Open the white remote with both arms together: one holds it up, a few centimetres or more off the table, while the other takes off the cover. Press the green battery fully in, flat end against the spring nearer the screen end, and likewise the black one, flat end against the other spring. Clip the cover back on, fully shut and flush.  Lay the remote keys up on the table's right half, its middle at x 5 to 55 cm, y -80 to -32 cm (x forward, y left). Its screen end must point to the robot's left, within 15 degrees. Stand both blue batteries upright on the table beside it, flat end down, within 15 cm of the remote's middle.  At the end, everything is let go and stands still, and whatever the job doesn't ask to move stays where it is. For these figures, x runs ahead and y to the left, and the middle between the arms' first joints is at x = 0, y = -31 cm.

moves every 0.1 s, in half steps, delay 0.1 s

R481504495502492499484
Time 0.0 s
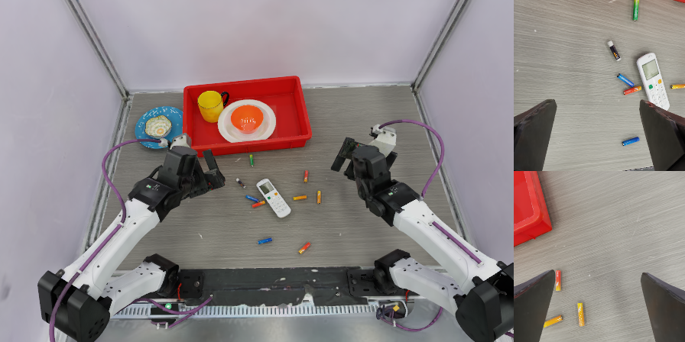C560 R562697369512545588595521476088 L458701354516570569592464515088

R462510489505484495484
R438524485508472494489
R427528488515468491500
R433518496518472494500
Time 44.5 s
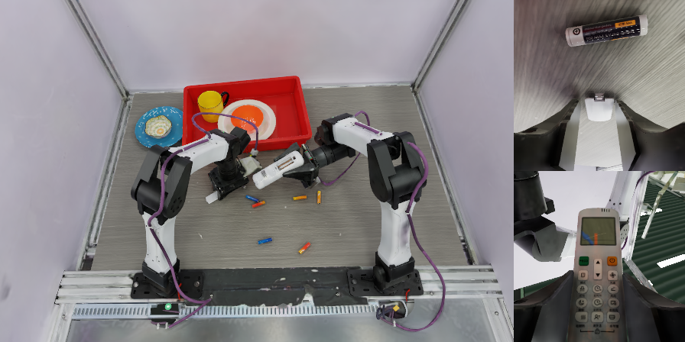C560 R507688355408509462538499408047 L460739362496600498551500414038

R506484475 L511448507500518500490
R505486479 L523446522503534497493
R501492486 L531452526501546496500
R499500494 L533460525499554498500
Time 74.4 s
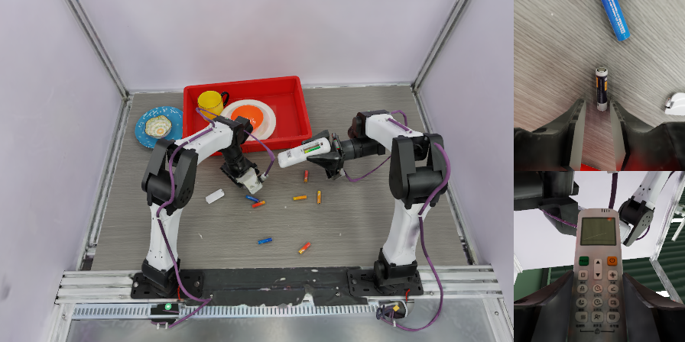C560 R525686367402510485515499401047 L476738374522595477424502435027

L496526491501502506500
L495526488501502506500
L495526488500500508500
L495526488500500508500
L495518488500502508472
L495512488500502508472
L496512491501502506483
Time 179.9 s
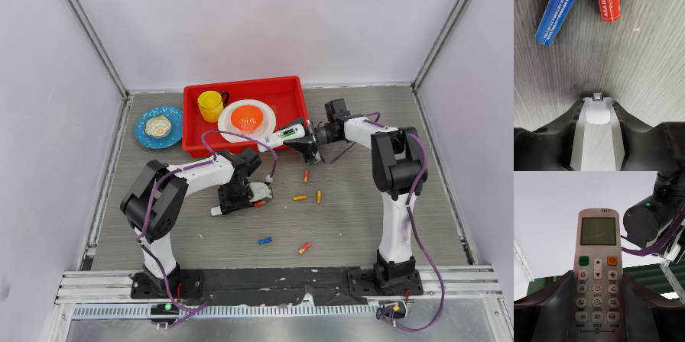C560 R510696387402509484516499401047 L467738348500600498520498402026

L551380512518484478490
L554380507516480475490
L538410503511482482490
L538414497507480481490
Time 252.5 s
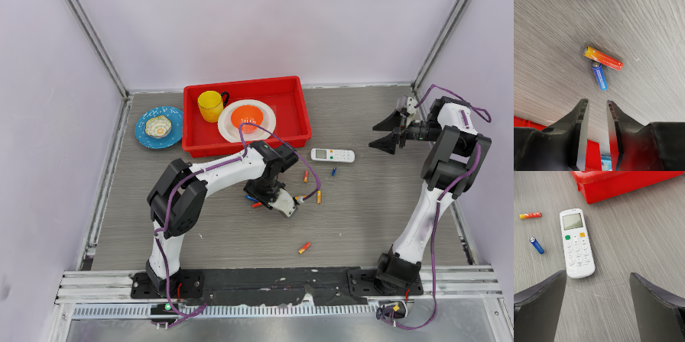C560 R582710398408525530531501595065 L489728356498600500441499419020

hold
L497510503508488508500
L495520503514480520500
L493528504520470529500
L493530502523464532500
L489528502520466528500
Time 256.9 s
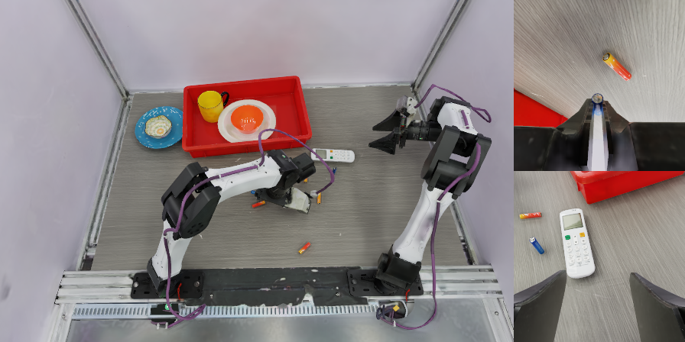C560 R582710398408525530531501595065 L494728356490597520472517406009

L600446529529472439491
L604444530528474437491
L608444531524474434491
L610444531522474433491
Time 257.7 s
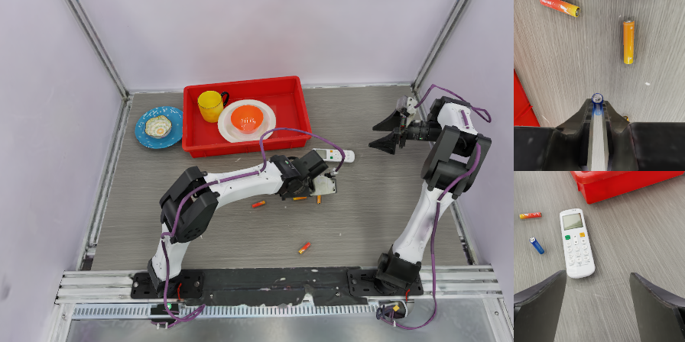C560 R582710398408525530531501595065 L517725360524589539508538408010

L629450536516478428491
L629458536513480429491
L629468536511482429491
L627474535509482430491
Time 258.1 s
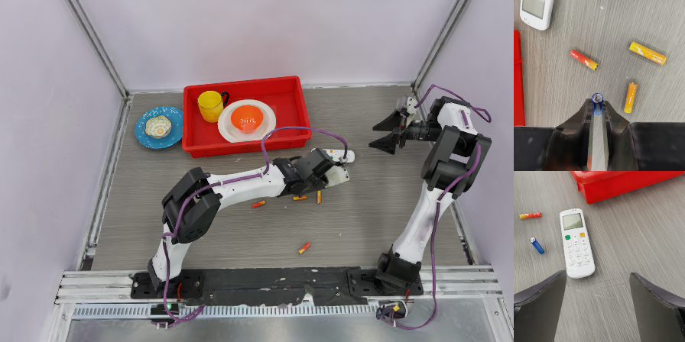C560 R582710398408525530531501595065 L531723363542578547528538412010

L628472533507484428491
L632466534508484426491
L630462534508486424491
L628462533509488422491
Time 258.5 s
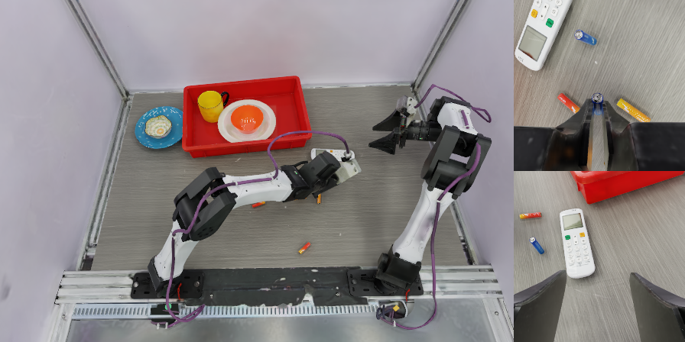C560 R582710398408525530531501595065 L545727366555566551544529415010

L622464532508490424491
L610462529507492428491
L595458523507496436491
L580454519508498442491
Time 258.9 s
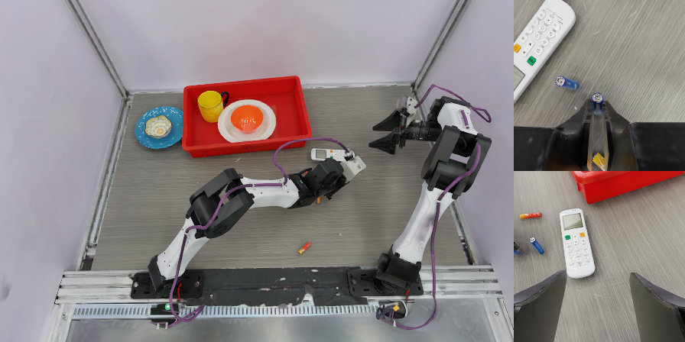C560 R582710398408525530531501595065 L559733370567550555556514419010

L568452517508498449491
L556460514509500457491
L549464510507500463491
L541470508508502469491
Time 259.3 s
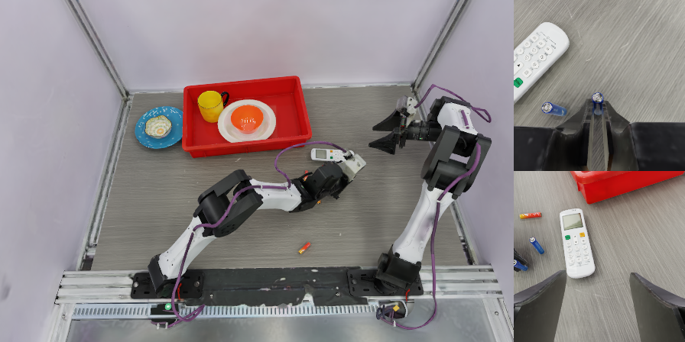C560 R582710398408525530531501595065 L564733371572539557559507420010

L538476505507502473491
L536480505506502475491
L534484504504502476491
L529486501503502480491
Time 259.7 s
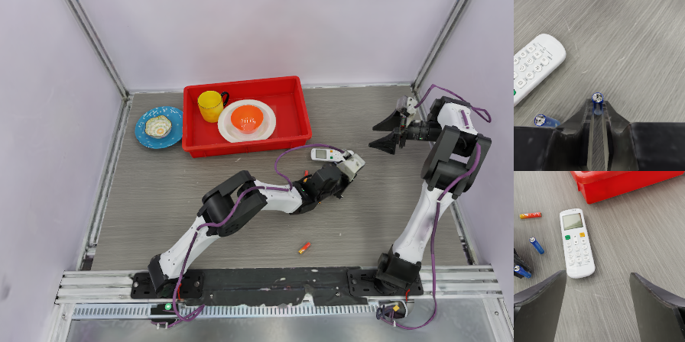C560 R582710398408525530531501595065 L567732372575532558560502420010

L525486500503504486491
L519486498502504490491
L517486498504504493491
L517486498504504493491
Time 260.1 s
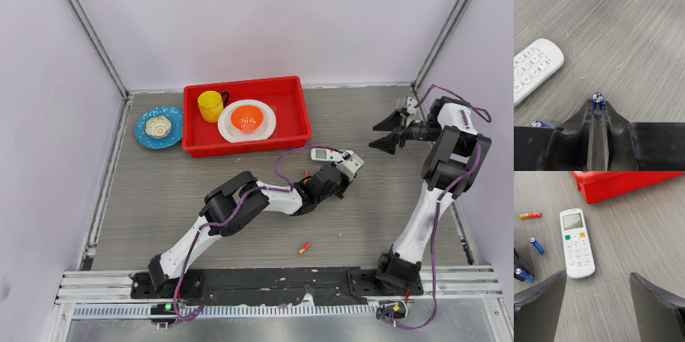C560 R582710398408525530531501595065 L568732372576528558561500421010

L517486498504504493491
L517486498503504495491
L513486499
L511486498
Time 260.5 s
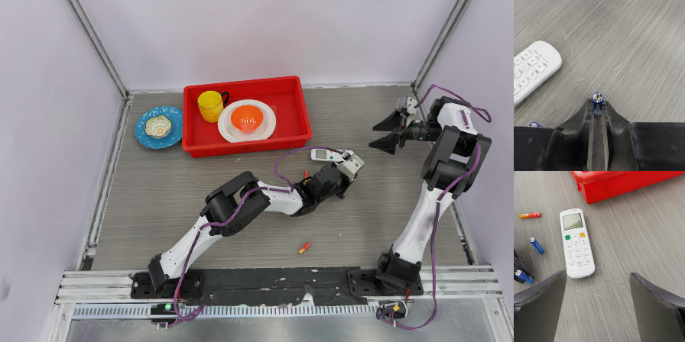C560 R582710398408525530531501595065 L569732372577527558560499420010

L506488499
L503488503
L503488505
L501488504
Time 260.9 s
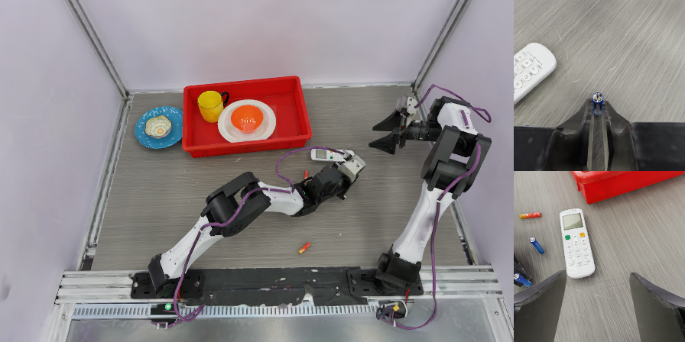C560 R582710398408525530531501595065 L570732371578527557559499419010

L501488506
L501488506
L501488506
L501488504
L499490504
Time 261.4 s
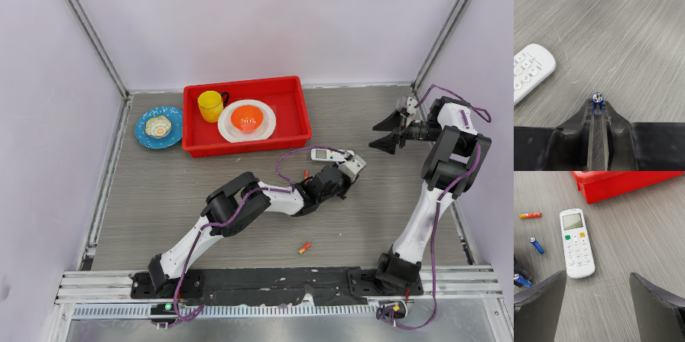C560 R582710398408525530531501595065 L570732372578527556559499419010

L499492504
L499492504
L499492504
L499492504
L499492504
L500492502
L500492502
L500494502
L500498502
L499504504
L499510504
L499514504
L500516502
L500518500
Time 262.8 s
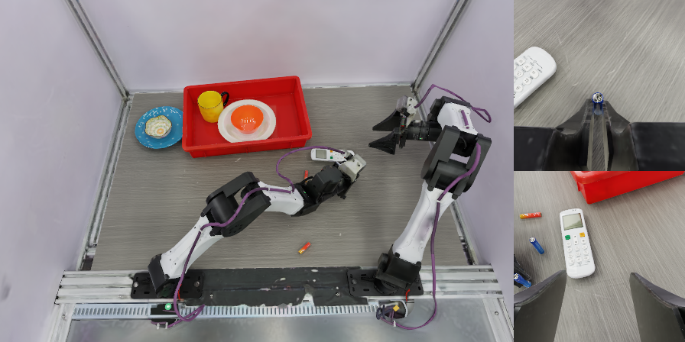C560 R582710398408525530531501595065 L571731372578525557559499419010

L498520500
L498522500
L498522501498500501519
L498522501498500501519
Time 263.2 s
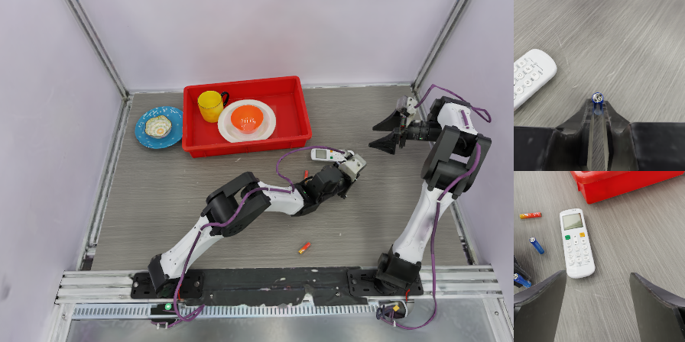C560 R582710398408525530531501595065 L571731372579525557559499419010

L498522500498500501517
L498516500
L498508500
hold
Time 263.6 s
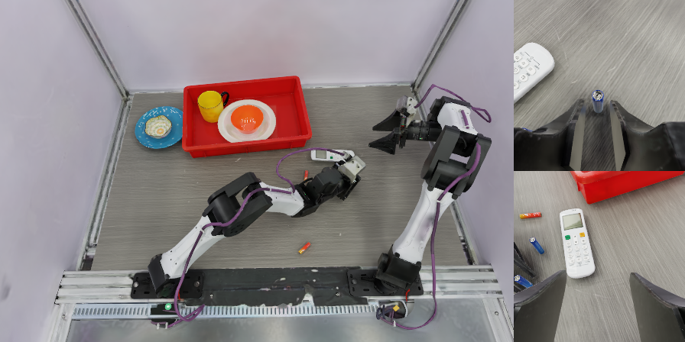C560 R582710398408525530531501595065 L571734372578526557559499419027

hold
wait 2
L493484494
L486468488
L479454485500500500532
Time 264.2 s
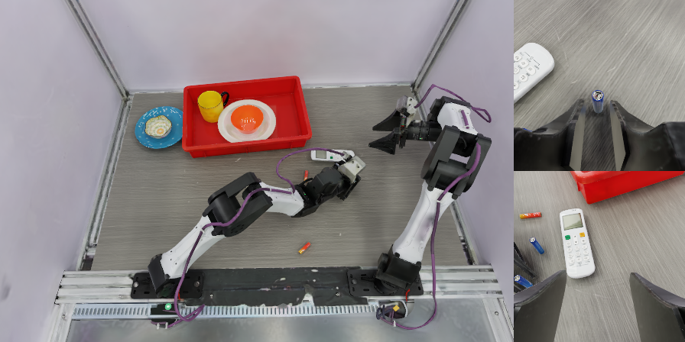C560 R582710398408525530531501595065 L571734372578526557559499419027

L475434484500500498532
L479402487503498497523
L481388487503500495500
L468382480
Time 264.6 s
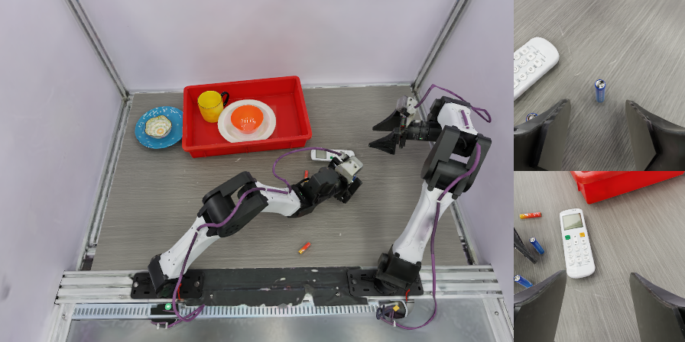C560 R582710398408525530531501595065 L568729370578526557559499419059

L452386470
L437402462
L430412456
L448442467
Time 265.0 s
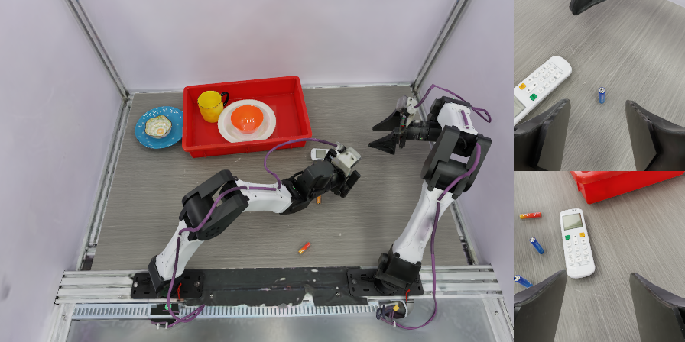C560 R582710398408525530531501595065 L562714367579523557559498419059

L468472478
L485494486497500505500
L489508487496500507500
L488506489496500507500
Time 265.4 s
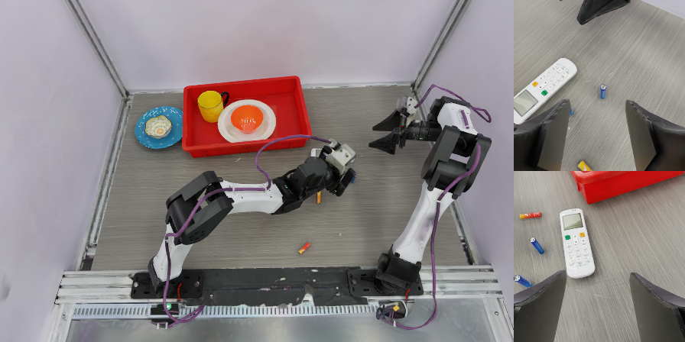C560 R582710398408525530531501595065 L558707365579522557559498419059

L488504489497500505500
L490500489
L494492492
L499482496
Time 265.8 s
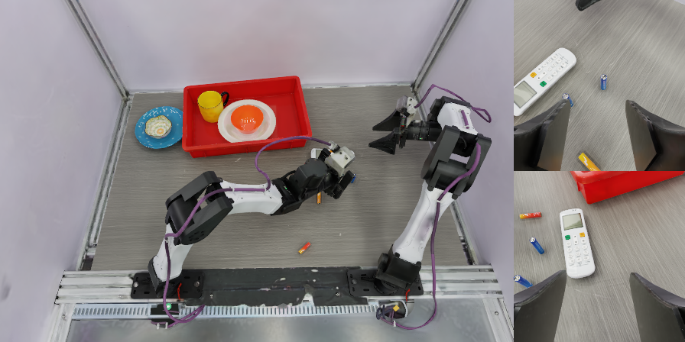C560 R582710398408525530531501595065 L557711364578527556559499419059

L500480500
L501488502
hold
hold
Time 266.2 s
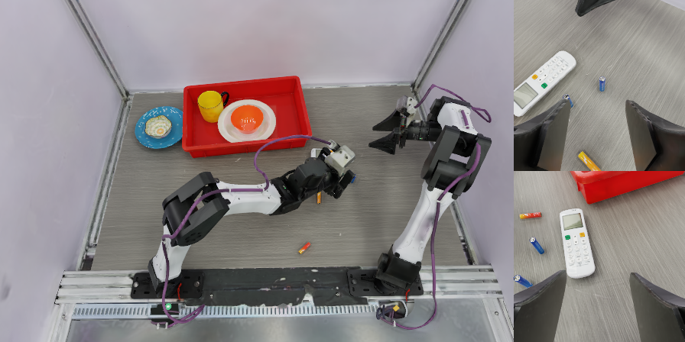C560 R582710398408525530531501595065 L556708363578526556559499419059

hold
hold
hold
hold
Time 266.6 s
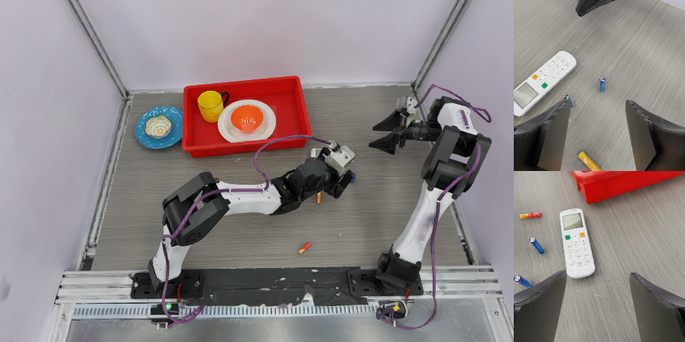C560 R582710398408525530531501595065 L556708363578526557559499419059

hold
hold
hold
hold
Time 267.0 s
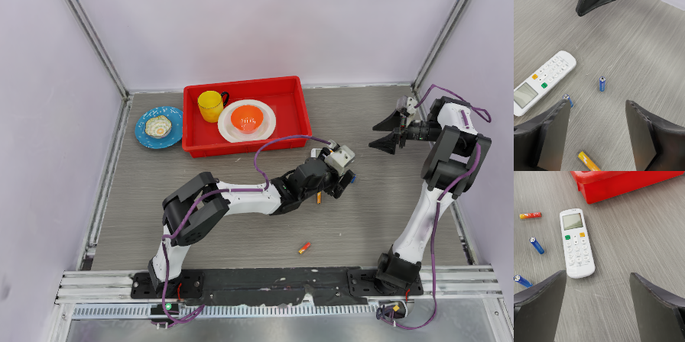C560 R582710398408525530531501595065 L556708363578526557559498419059

hold
hold
hold
hold
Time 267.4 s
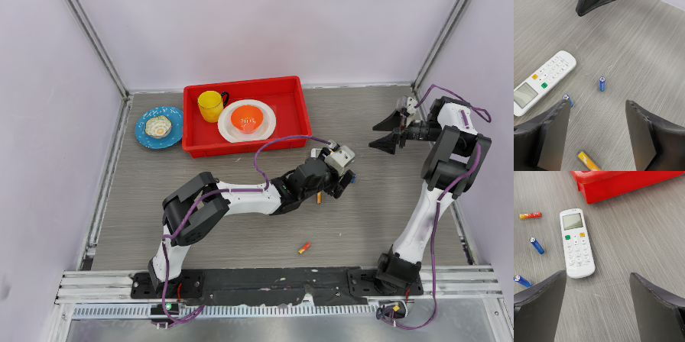C560 R582710398408525530531501595065 L556708363578526557559498419059

done
